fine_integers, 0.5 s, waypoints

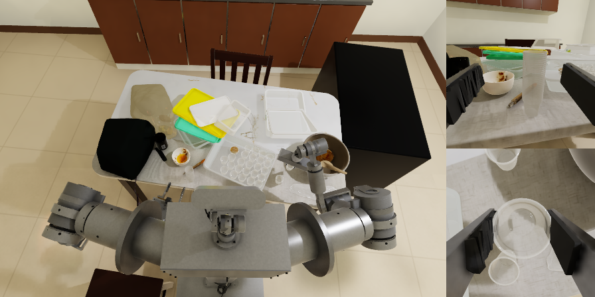R 423 -366 92, 24 -11 -97, -42 -91 0, 41. L 268 233 129, 95 -30 6, -31 -95 1, 72. Camera -197 24 1382, 48 -1 -87, 1 -100 2
42261,-36576,9223,29890,-6528,3980,4071,26843,23309,12901,19818,-2978,21066,7237

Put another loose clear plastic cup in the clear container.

44891,-19958,11849,31277,1616,4102,3842,26853,23311,12903,19813,-2977,21067,7107
